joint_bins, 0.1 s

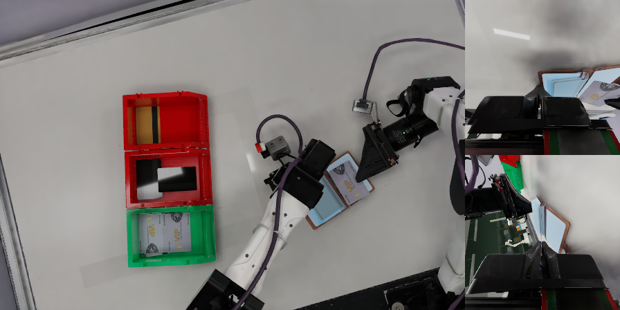R joints -10 137 87 -83 -59 -47, 293 -221 42, -20 90 -38, 8 -37 -93, 0. L joints -51 140 117 -65 2 -63, 267 -76 14, 0 -5 -100, 21 -98 5, 0. Camera 294 66 1162, 10 -3 -99, -27 -96 0

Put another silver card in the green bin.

128 128 128 128 128 128 0 128 128 128 128 128 128 0
